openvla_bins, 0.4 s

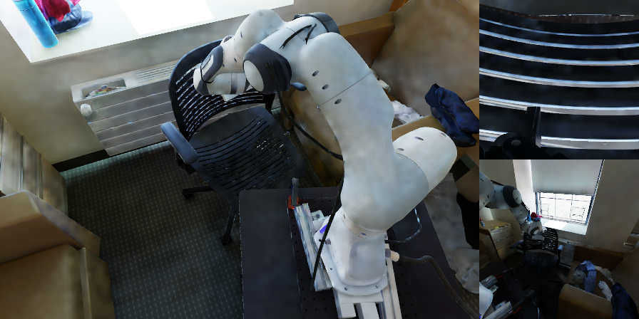R -89 -289 1290, -20 23 95, -83 48 -29, 88. Camera 1147, 0 -54 -84

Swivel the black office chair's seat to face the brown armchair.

136 144 127 122 131 123 255
